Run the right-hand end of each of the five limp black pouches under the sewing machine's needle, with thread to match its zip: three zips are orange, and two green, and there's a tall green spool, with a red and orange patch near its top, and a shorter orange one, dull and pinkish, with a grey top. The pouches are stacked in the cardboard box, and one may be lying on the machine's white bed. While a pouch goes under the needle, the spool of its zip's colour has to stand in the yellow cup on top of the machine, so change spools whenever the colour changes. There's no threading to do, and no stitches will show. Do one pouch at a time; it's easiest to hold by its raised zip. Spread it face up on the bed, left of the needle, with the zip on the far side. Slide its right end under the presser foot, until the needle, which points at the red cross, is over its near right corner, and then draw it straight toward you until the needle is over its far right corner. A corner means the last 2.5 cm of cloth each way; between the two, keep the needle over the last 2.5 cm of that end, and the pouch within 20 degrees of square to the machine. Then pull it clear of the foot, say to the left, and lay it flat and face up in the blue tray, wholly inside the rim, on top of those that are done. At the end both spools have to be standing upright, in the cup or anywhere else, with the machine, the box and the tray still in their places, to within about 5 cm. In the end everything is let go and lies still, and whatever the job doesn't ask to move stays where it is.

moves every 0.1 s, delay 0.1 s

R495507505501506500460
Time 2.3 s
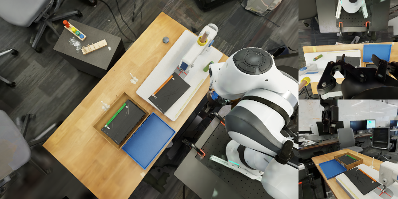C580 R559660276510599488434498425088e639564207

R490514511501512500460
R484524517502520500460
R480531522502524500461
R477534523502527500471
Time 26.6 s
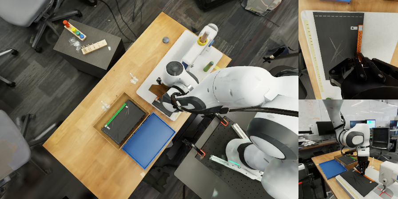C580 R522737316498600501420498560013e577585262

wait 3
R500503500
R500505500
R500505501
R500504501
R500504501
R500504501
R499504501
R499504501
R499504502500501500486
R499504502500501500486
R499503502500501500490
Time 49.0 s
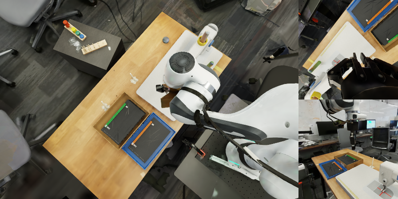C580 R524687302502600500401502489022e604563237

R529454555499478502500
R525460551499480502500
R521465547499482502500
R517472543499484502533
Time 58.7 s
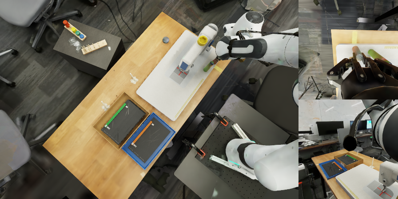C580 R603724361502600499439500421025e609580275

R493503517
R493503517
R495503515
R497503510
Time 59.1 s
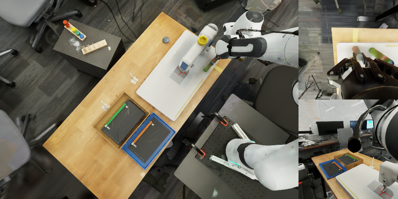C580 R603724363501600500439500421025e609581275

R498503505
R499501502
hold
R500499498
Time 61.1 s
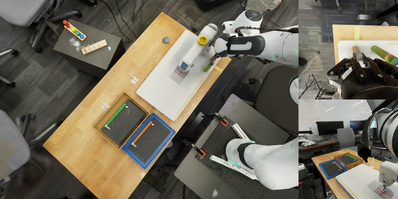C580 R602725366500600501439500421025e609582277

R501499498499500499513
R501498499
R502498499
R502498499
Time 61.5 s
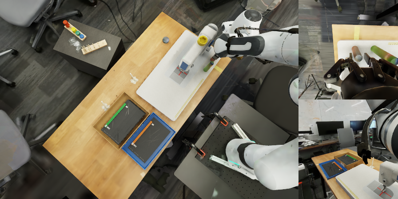C580 R601725365500600501439500420045e609582277

R502499499
R502499500
hold
hold
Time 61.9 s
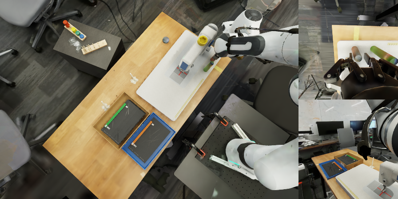C580 R601725365500600500439500420045e609582277

hold
R500491501
R500482501
R500465501
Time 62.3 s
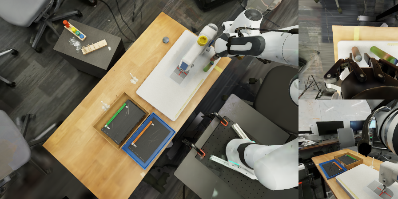C580 R602724365501600500439500420045e609582276

R499453501
R493453493501500501510
R487460484501500501510
R481477473501500501507
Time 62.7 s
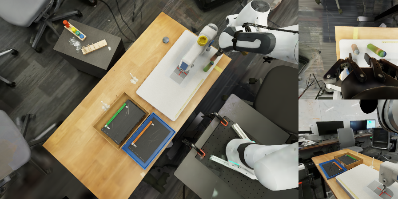C580 R601712365501600500439500421052e610577271

R479492467
R484500472
R486503477
R488503483
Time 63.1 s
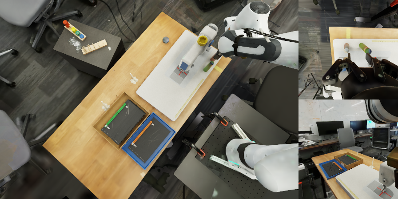C580 R596708358500600499439499420055e610572264

R489502487
R489502490503500500500
R490501493503500501500
R491501495504500501500
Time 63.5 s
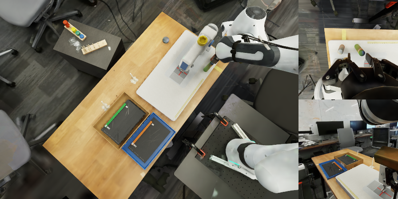C580 R592709351501600497439498421055e609571261

R492501496504500501500
R492501496504500501500
R491501496503500501500
R492500497503500501500
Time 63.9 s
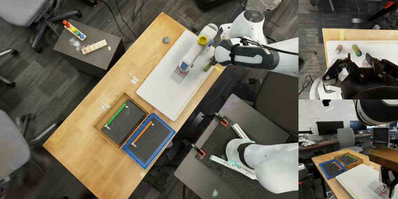C580 R591709349501600497439499421055e609570260

R493500500504500501500
R495500502504500501500
R496500504504500501500
R496500504504500501500
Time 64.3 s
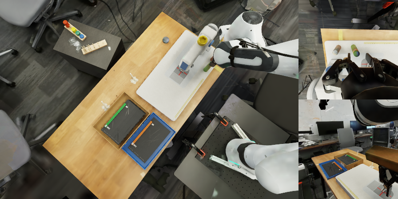C580 R590709347501600497439499421055e609570259

R496500505503500501500
R496500503
R498500502
hold
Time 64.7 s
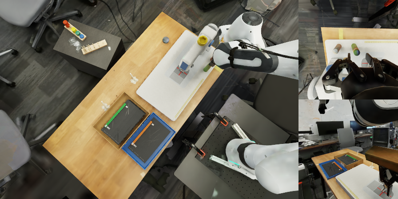C580 R589709348501600499439500421055e609570259

hold
hold
hold
hold
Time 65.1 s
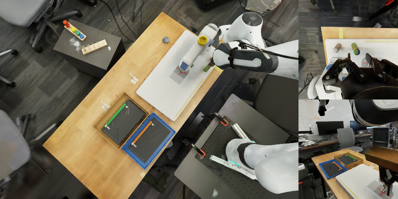C580 R589709349501600500439500421055e609570259

hold
hold
R500507499
R501514499
R501522499
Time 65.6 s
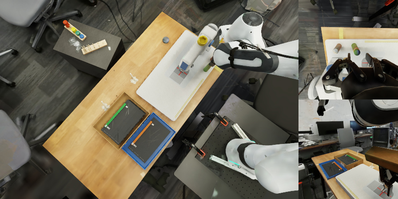C580 R589709348501600500439500421055e609570259

R501530501
R501530502
R500528503
R499520504500500501484
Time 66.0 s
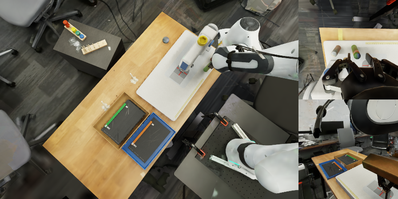C580 R590714347501600500439501421055e608571261

R498513505500500501484
R498509505500500501487
R498506504
R498506504
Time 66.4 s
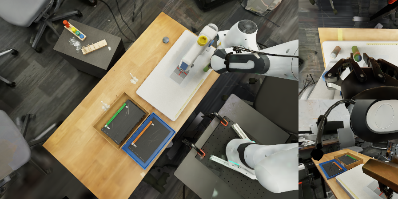C580 R590717347501600501439501421039e608572264

R498506504
R498506504
R498505504
R499503504
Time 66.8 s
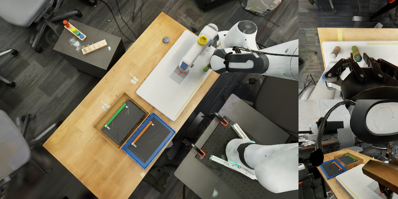C580 R590718347501600500438501421039e607573264

R499501503
R499500502
R500499501500499500460
R500499500500499500460
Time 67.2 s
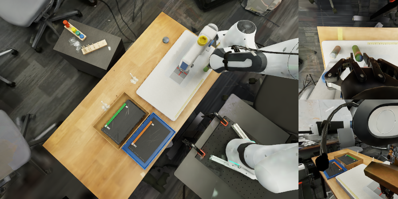C580 R589719348500600500439501421038e607574265

R500499499500500500464
R500500499500500500473
R500500498500500500475
R500500498500500500475
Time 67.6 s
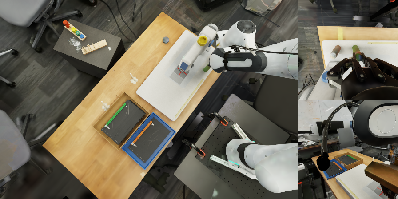C580 R589719349500600501439501421025e607573265

R500500499500500500475
R500500498
R500500498
R500500498
R500500499
R500490498
R500480499
R500461499
R500444498
R500427498500500500490
R501418500502500500490
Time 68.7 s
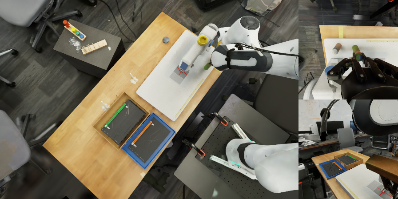C580 R588712350499600501439500420025e609571261

R501415503507500501490
R501416505510501502490
R501419505512502502490
R500421503513502502490
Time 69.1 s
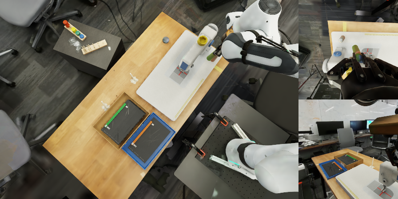C580 R586688354495599510440505420025e614565248

R495431505513502502490
R489441507512502502490
R482459511510503502490
R479474515509503502490
